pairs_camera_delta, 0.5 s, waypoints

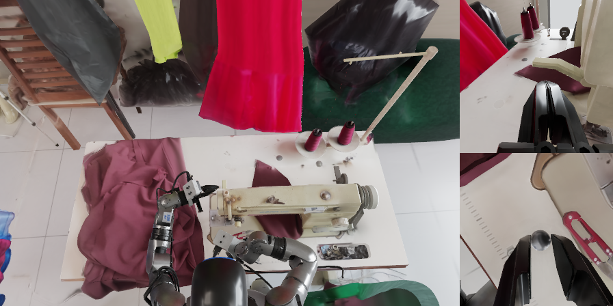R 0 335 1058, -36 24 90, 46 -80 39, 20. L -49 119 1043, 92 -26 30, 35 87 -33, 0. Camera 1122, -1 -44 -90

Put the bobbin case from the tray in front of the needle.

R: position x=-7 y=+3 z=+4 rotation rx=+0.0 ry=-1.0 rz=-1.0 grip=+14 | L: position x=+0 y=+0 z=+0
